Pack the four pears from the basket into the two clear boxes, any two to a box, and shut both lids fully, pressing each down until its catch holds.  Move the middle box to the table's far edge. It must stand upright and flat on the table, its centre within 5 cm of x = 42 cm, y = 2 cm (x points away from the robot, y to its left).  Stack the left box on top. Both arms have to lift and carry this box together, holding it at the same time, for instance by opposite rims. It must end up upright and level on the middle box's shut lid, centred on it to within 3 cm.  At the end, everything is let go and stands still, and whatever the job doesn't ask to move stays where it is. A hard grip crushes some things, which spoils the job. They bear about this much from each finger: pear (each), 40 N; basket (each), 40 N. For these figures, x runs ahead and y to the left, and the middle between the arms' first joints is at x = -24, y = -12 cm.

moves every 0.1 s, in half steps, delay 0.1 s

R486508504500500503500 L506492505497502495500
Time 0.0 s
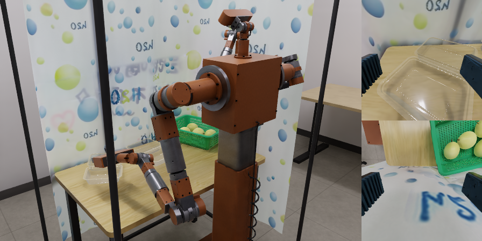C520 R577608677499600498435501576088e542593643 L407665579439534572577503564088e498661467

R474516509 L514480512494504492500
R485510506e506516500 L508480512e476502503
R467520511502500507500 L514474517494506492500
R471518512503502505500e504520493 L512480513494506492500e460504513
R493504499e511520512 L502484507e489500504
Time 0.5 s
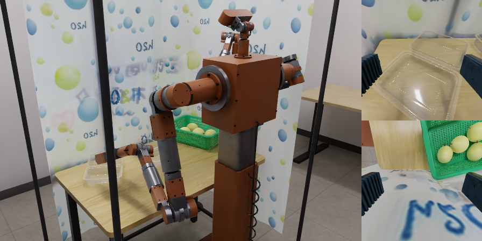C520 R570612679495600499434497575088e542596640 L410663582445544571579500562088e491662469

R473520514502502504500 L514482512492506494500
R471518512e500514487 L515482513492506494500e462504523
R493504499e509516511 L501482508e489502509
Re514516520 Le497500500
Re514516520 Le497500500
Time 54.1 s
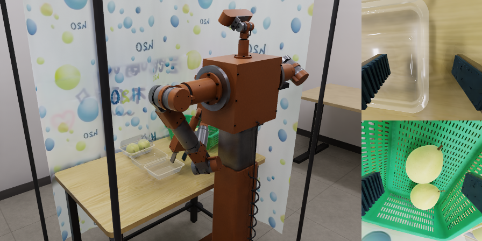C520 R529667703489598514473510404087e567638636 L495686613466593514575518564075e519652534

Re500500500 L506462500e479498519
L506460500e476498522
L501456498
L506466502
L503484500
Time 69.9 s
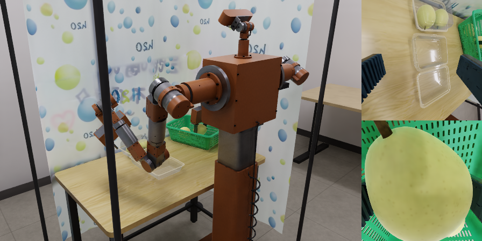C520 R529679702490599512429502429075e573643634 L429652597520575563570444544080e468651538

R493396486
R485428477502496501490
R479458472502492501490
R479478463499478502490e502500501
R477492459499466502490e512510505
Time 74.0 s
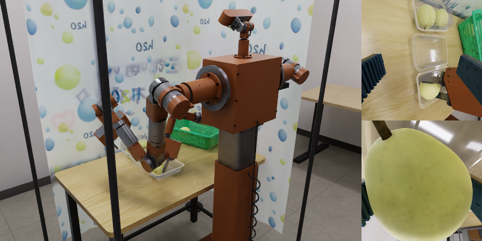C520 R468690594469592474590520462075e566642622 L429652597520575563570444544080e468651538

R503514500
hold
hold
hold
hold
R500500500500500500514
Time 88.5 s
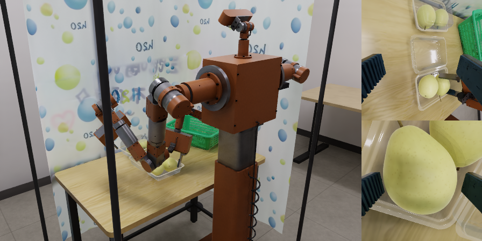C520 R486684605479597484409487539087e571647616 L429652597520575563570444544080e468651538

R496394499
R488402495
R490430494
R493454496
R497478497e490488521
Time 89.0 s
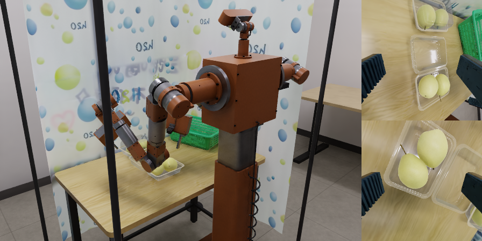C520 R485660605478596484409486539087e562639615 L429652597520575563570444544080e468651538

R497494500e499496523
R500502506
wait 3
R500500497e501502498
R500502494499494504500e507508495
R501506490495488509500e515516492
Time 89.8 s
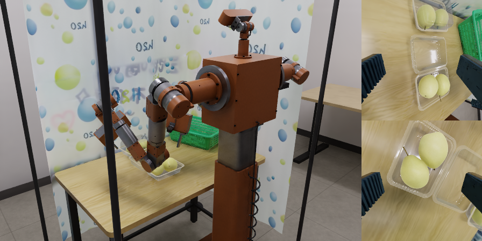C520 R485659604478596484409486538087e561638617 L429652597520575563570444544080e468651538

R503508484491486511500e522522487
R506510481491482514500e528526482
R507510480492478519500e535530477
R508510478491476523500e540534474
R510508479489476525500e546536471
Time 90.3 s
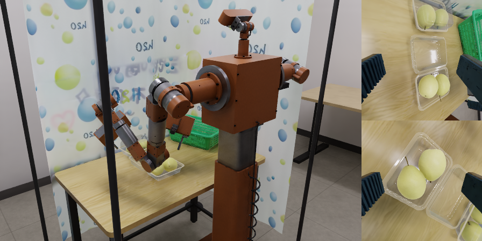C520 R485661600467590472406473523087e568645613 L429652597520575563570444544080e468651538

R514506483492478528500e550536466
R516504487494478532500e556536461
R519504490497478534500e560534457
R523502498502482535500e563532456
R527500502504486535500e566528453
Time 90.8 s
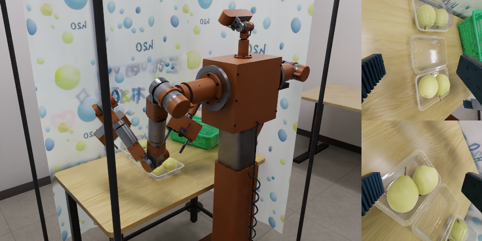C520 R489661597449576459416446504087e582653603 L429652597520575563570444544080e468651538

R532500509507488535500e567524452
R535500514510490535500e567520452
R537498518514494533500e566516453
R540498521517496530500e563512454
R542496522518496525500e559506455
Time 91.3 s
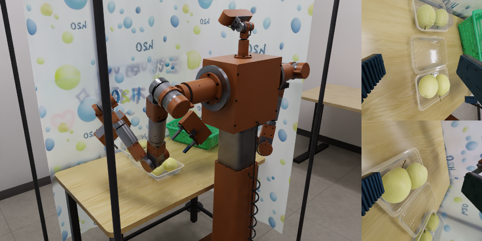C520 R497660600430559460440421488087e600659591 L429652597520575563570444544080e468651538

R542496525519498524500e555504460
R539496525519500521500e554502462
R539498522517502517500e547500466
R533496520517502514500e541498470
R528498516514502509500e531496476
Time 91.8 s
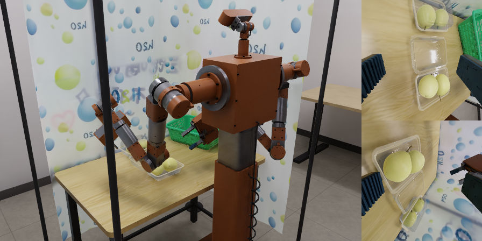C520 R507658607419549469458414473087e613660581 L429652597520575563570444544080e468651538

R521498510509502508500e523498483
R512500505505500504500e513498490
R504502501e503500497
hold
hold
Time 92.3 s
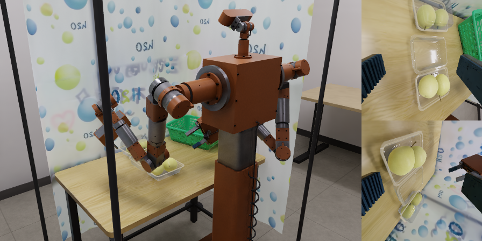C520 R511658609416548473461414468087e618659577 L429652597520575563570444544080e468651538

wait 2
L502514504495502493500
L504528511489504488500
L506544518483508480500
L508556522479510472500
L506554524478510473500
L506550521481508476500
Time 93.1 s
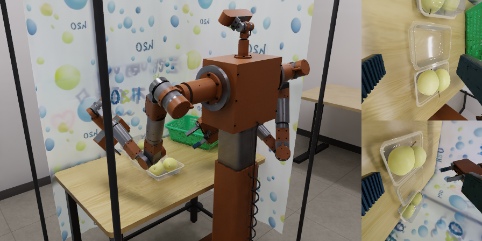C520 R511658609416548473461414468087e618659577 L431663601537578550563439548080e464648540

L504534514487506484500
L501520508491504489500
L499510504497502495500
hold
hold
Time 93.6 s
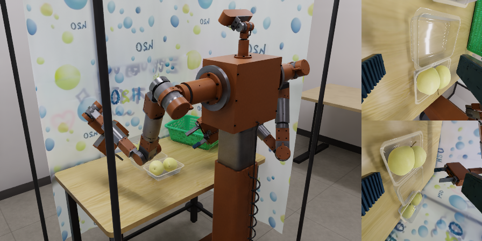C520 R511658609416548472461414468087e618659577 L432670603549577541558437551080e459645542

hold
L503514505500500500460
L505528512500500500460
L507534514500500500460
L508538512500500500460
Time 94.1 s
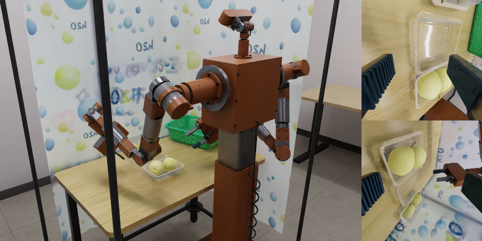C520 R511658609416548472461414468087e618659577 L432673605548577542558436551052e460646541

L508538512500500500460
L507536511500502500467
L507540511498502499480
L507542511498500499492
L511540509
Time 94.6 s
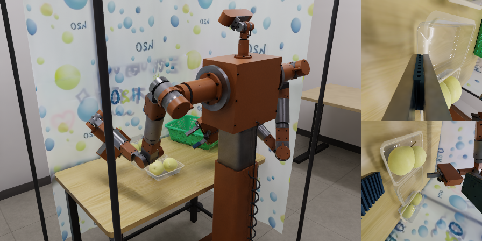C520 R511658609416548472461414468087e618659577 L433684609548577541558436551000e462648540

L512538508
L514528509
L515520510
L509510508
L503504503
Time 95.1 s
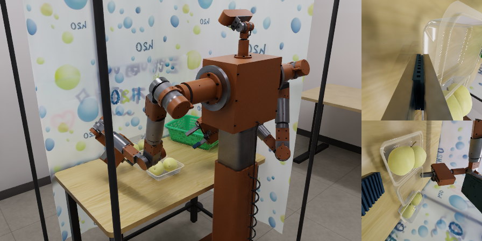C520 R511658609416548472461414468087e618659577 L436691612548577541558436551000e464649539

L500478500
L500454500
L505442494
L510432488
L522438477
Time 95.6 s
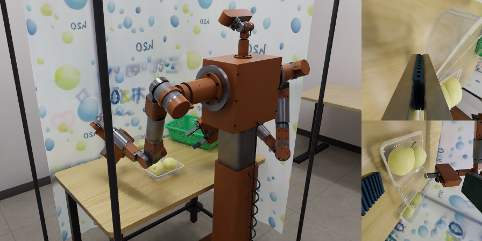C520 R511658609416548472461414468087e618659577 L438683610549578540558437551000e465648540

L529444469
L535456462
L543470452
L545486449
L548498446
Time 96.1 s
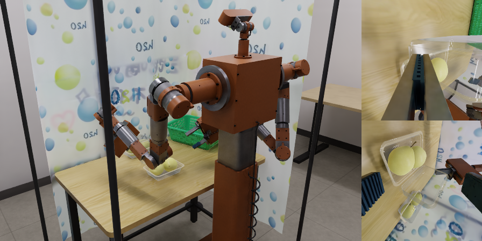C520 R511658609416548472461414468087e618659577 L446670600548578541559437551000e472650541

L547518448
L544530451
L537540456
L528546464
L506524468
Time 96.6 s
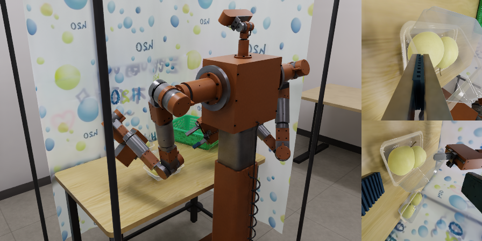C520 R511658609416548472461414468087e618659577 L458676587548577541558437551000e484656533

L482500472
L487470484
L504450493
L517440501
L525436505
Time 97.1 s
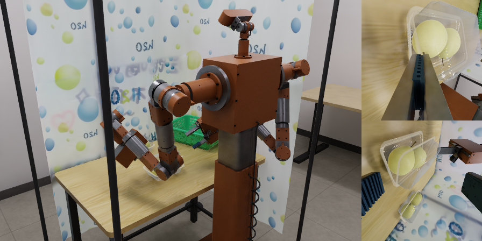C520 R511658609416548472461414468087e618659577 L458671581549578540558437552000e485656532

L527456518507494498500
L526478528513488498500
L539496538516482493500
L548506549519480490500
L541510535516484490500
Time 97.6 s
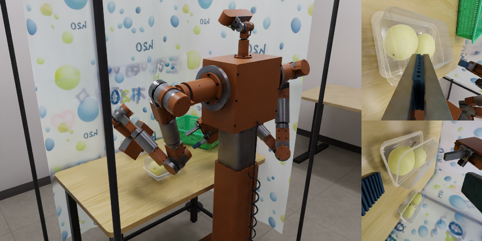C520 R511658609416548472461414468087e618659577 L466663589546571553550430550000e494654537

L529508522514486493500e553512466
L526514509508492496500e537516456
L529526496
L525530489
L520528483
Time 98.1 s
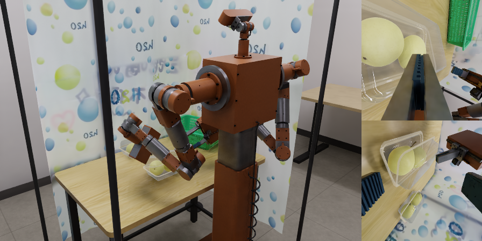C520 R511658609416548472461414468087e618659577 L474667593544564563543424548000e507656530

L510516488e506512465
L504504495e495510478
L500502497
hold
hold
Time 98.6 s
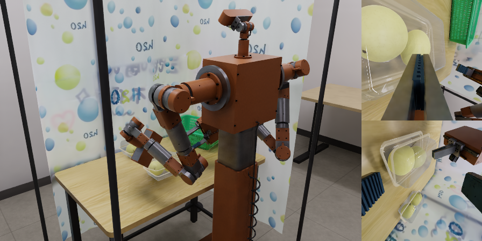C520 R511658609416548472461414468087e618659577 L475670591544564563543424548000e509658524

L501504498
L501510498
L501510498
L501506498e491510477
L501506498e489512473
L501510496
L501510498
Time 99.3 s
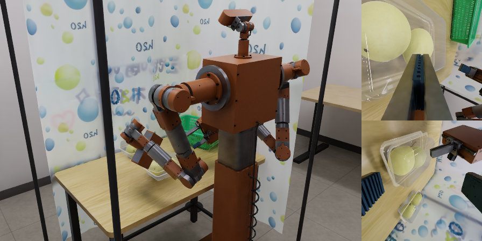C520 R511658609416548472461414468087e618659577 L476672591543564563543424548000e509659520

L501508498
L501506498
L501508498e494508479
L501510498e492508475
L500508497
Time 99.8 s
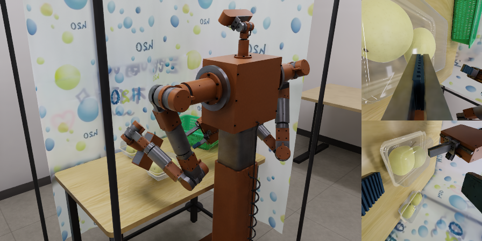C520 R511658609416548472461414468087e618659577 L476674591544564564543423548000e509660518

L501506498
L501508498
L501510498
L501508498
L501506498
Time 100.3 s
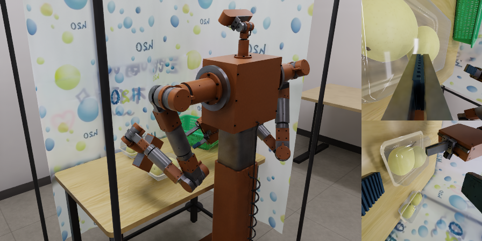C520 R511658609416548472461414468087e618659577 L477676590544564563543423548000e509661515

L500508500e496504483
L501510498e496506481
L500500500
L500500500
L500502497
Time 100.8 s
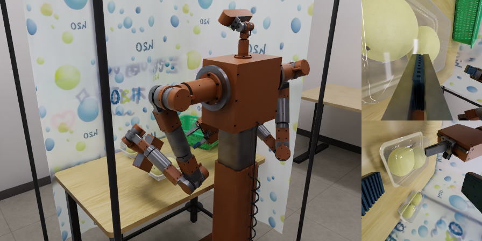C520 R511658609416548472461414468087e618659577 L477676591543563564543423547000e508661513

L500498497
L498498499
hold
L495486496
L491472492
L493482496
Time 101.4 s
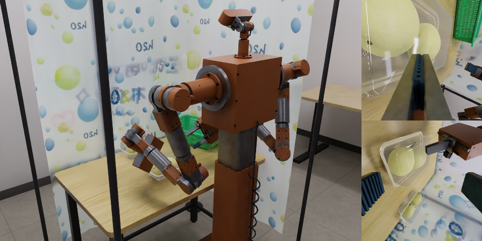C520 R511658609416548472461414468087e618659577 L477675589544564563543423548000e508661513

L496496502
hold
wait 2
L488488490500500500540
L476478479500500500540
L462474473500498500540
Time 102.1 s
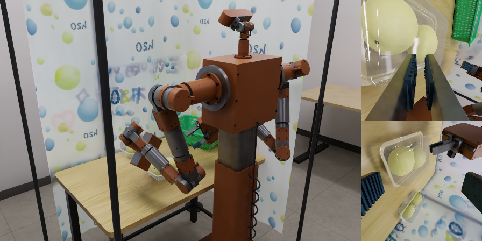C520 R511658609416548472461414468087e618659577 L474672587544564563543423548015e505662514

L456472468500498500540
L460482476507498501540
L468494486513496500531
L463508485521492497519
L456516484528490495506
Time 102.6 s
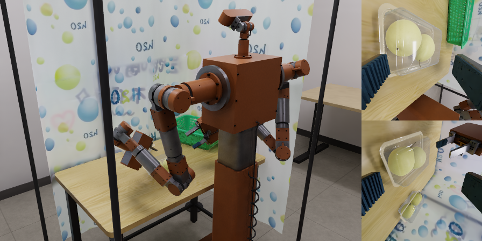C520 R511658609416548472461414468087e618659577 L464667582543558569541419542074e497663512

L466518484521492497500e515502476
L476516488514494499500e512500489
L488506495507496498500
hold
hold
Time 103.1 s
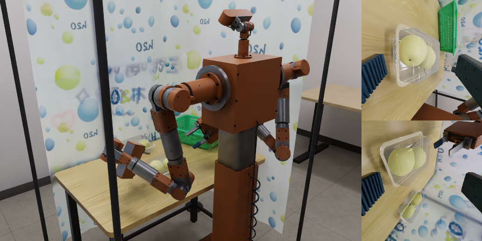C520 R511658609416548472461414468087e618660578 L457670579539546579537413532077e499663506

hold
R492516504500500500494 L505512504
R482532509500500500494 L508522509
R469554515500500500489 L511530512
R456572521500500500490 L514534514
R459572518501500498495e501510533 L514528514
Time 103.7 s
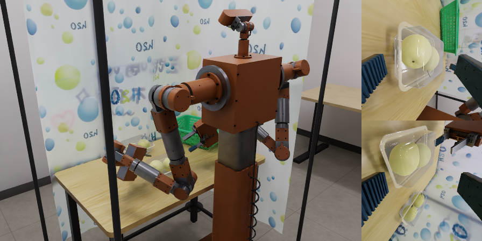C520 R505666612416547472462413468076e618660580 L459675581539546579537413532077e502663507

R465562517e500508531 L511520515
R472544508 L510516513
R478530505 L508514515
R476522498 L510512516
R475518492 L510512516
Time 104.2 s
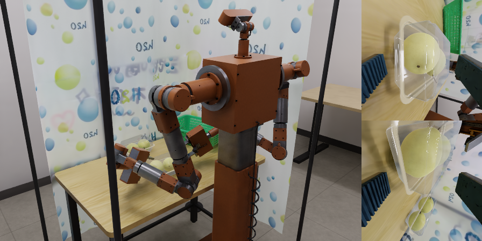C520 R497679614416548473462414467074e617662585 L461680585539546579537413533077e506662508

R475516492 L508510515
R478514492 L507508514
R488508495 L504504508
hold
hold
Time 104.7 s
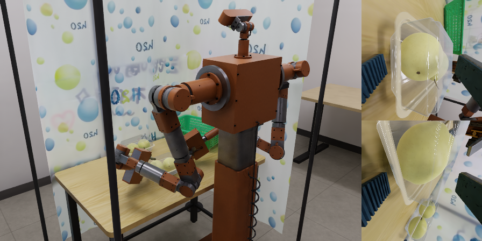C520 R492683613416547473462414468074e615661584 L463682588539546579537413533077e508662509

hold
R500500500500500500494 L500500500500500500494
R500498500500500500494 L500500500500500500494
R500500500500500500489 L500500500500500500489
R500500500500500500489 L502500501500500500489
R500500500500500500489 L500500500500500500489
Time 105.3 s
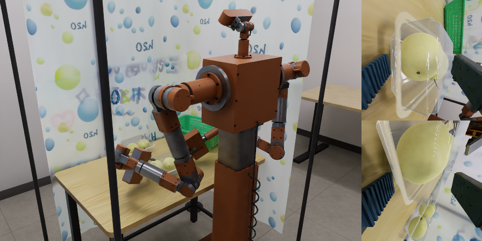C520 R492683613416547473462414468062e615661584 L463682588539546579537413533066e508662509

R500500500500500500489 L500500500500500500489
R500500500500500500489 L500500500500500500489
R500500500500500500489 L500500500500500500489
R500500500500500500494 L500500500500500500489
R500500500500500500494 L500500500500500500494
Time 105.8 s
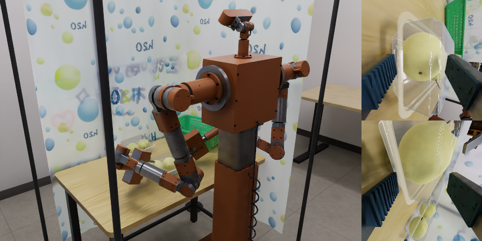C520 R492683613417548473461414467054e615661584 L463683588539547579537413533054e508662509

R500500500500500500494 L500500500500500500494
R500500500500500500504 L500500500500500500494
L500500500500500500504
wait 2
R496478505 L497478503
R494454508 L494456508
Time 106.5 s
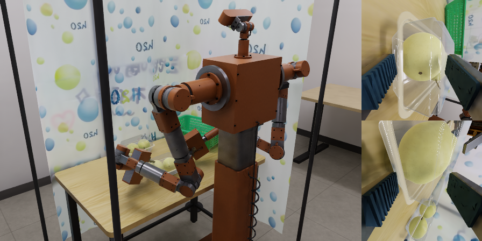C520 R492683613417548472461414468054e614661585 L463683588539547579536413534054e507662510

R488426514 L488430514
R486408517e460500532 L487412515
R475404526e453500552 L478410526
R470410535500500503504 L473412535
R456436555500498503500 L460434553
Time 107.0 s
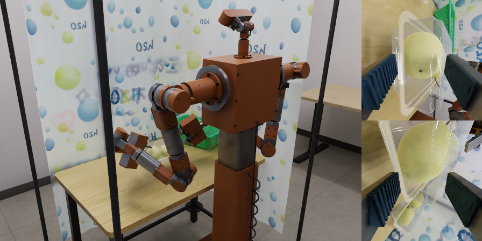C520 R489663618417549473460415467049e604660593 L459663592539547579536413534052e499661519

R443458570500496503504 L448458571502498501500
R441480579e450486602 L445480577
R440492583500498500500e460482603 L444494578502498501500
R441498581 L444496578502496501500
R440496583502498501500 L445496577
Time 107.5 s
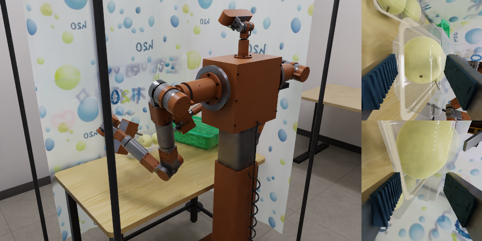C520 R474656638417548471462414467046e589656616 L445656611537547580536413535052e484656532

R440496580502496501500 L445496577500498500500
R440496580 L444498578e453468546
R441494581500498500500 L444496578500498500500
R441494581500496500500 L446494580
R443502577 L449502575500498500500
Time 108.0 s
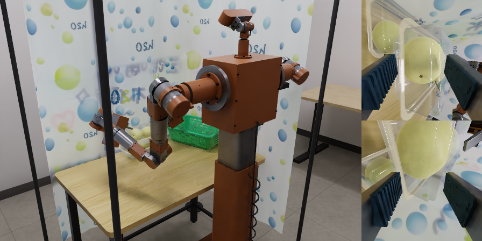C520 R458656660418548468462414466046e578646637 L429656632535547581535413535052e471648543

R445508571 L450510568
R464516548 L467520545
R478526526 L482528524
R489516509 L491516511
hold
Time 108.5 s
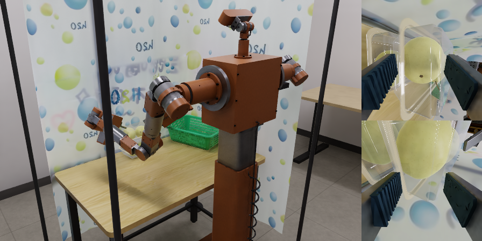C520 R448661673418548468463414466046e570635649 L420661645534547581534413536052e461642547

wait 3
R500502500 L502500501
R498504499 L502502501
R498504499 L500504500
R500504500 L500504500
R498504499 L502504501
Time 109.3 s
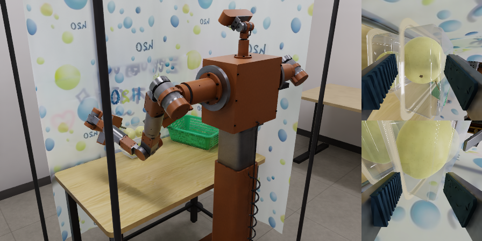C520 R448662674418548468463414465046e570634650 L419661645534547581535413536052e461642547

hold
R500502497 L500504500
R501504498 L500504500
R500500500 L500500500
R500500500
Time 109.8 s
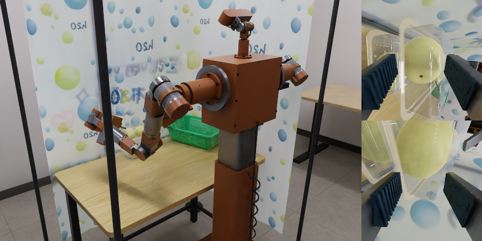C520 R447662674418548468464414465046e570634650 L419661646534547582535413535052e461642547

R502502501
hold
hold
hold
R501500498500500500528 L500502500500500500523
R500498500500500500528 L500502500500500500523
